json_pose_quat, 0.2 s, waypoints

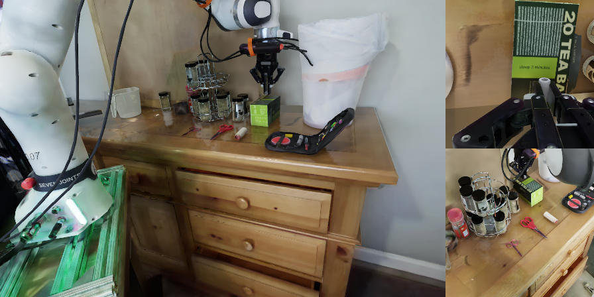R 662 230 110, 0 2 -100, -68 74 1, 11. Camera 219 -593 335, 25 86 -44, 94 -33 -10
{"arm": {"position": [0.662, 0.230, 0.110], "rotation": [0.003, -0.362, 0.932, 0.007], "gripper": 0.011}}

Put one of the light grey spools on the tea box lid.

{"arm": {"position": [0.665, 0.229, 0.108], "rotation": [0.000, -0.362, 0.932, -0.003], "gripper": 0.000}}
